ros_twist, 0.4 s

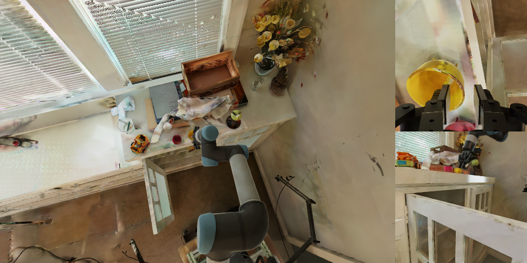R 725 -126 439, 28 19 -94, -88 46 -16, 24. Camera 423 4 1649, 26 -14 -96, -49 -87 -1

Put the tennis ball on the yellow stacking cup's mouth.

twist: {linear: {x: -0.021, y: -0.109, z: 0.182}, angular: {x: -0.25, y: -0.07, z: 0.67}}
gripper: {position: 0.024}
